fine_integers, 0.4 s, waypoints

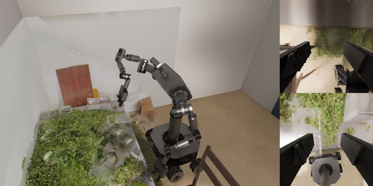R 619 -96 157, 33 -5 -94, -13 -99 1, 57. L 464 444 -338, 35 0 -94, -2 -100 0, 72. Base. Camera 961 1336 1273, -30 -77 -56, -93 36 0
61864,-9638,15722,30562,-1950,5326,5675,46392,44396,-33824,-30904,294,-5563,7200,0,0,0

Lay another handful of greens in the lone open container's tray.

60929,-10509,16715,30570,-1941,5341,5678,46407,44384,-33825,-30904,293,-5574,7199,0,0,-8
